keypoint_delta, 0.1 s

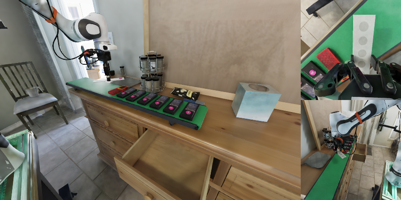R -281 228 745, 0 100 -5, -27 5 96, 44. Camera 335, -2 47 88, 100 4 0

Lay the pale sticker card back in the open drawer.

R514495444486503551513496476
